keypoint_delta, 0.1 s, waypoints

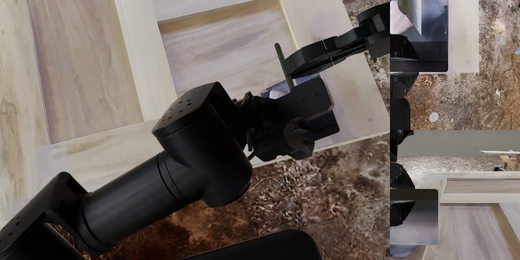R 169 661 302, -86 47 -22, 45 89 12, 20. L 201 746 200, 55 82 15, 25 1 -97, 20. Camera 797, 0 96 28, 100 0 0

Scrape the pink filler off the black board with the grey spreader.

R495510500509518502491482498 L499500501495500519506500480
